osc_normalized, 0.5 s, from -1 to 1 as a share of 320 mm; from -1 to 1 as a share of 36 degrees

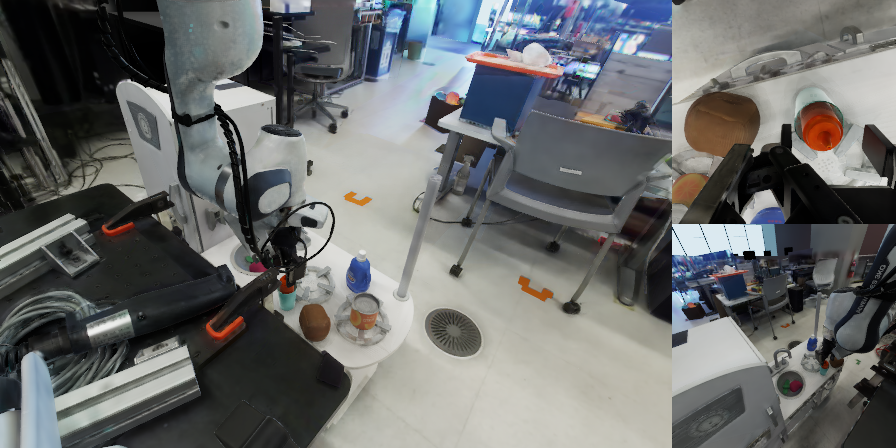R 525 42 112, -1 0 -100, 21 98 0, 58. Camera 176 -353 668, 64 48 -61, 65 -75 9

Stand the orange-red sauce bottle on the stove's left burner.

[-0.001, -0.001, -0.042, -0.002, 0.004, 0.008, -0.20]
